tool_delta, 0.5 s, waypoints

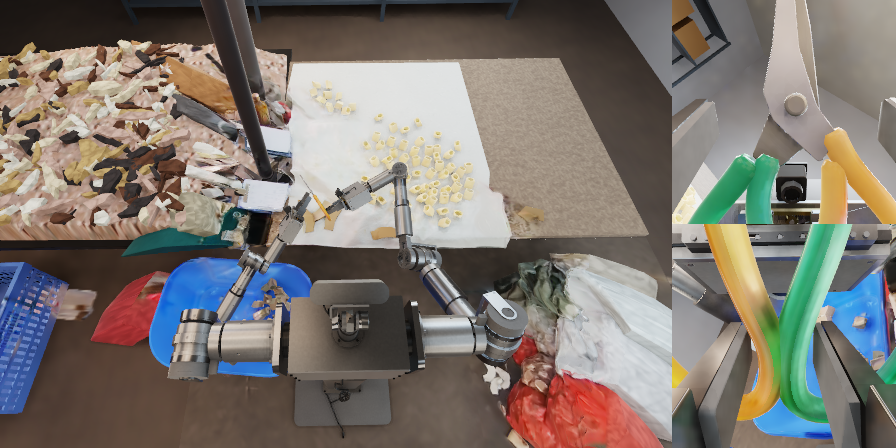R -34 1042 610, -87 23 -44, -17 69 70, 23. L -104 995 639, 53 -54 66, 17 -69 -70, 60. Camera 1518, 0 88 47, 100 0 0

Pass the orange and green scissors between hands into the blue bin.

R500500499499500500477 L509499525500500500484
